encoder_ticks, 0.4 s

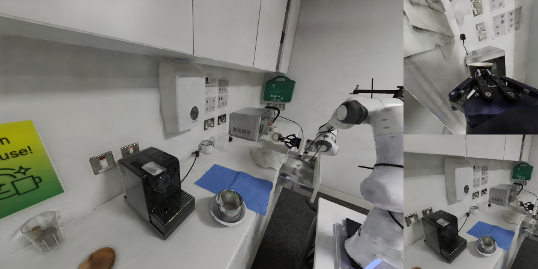R joints -56 33 -11 -111 116 103 -39, 479 -553 92, 100 -6 -2, 0 -25 97, 19. Camera 287 705 545, 61 -71 -36, -76 -65 0
1408,2425,1926,780,3364,3218,1604,19

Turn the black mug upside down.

1418,2423,1876,752,3361,3164,1046,0
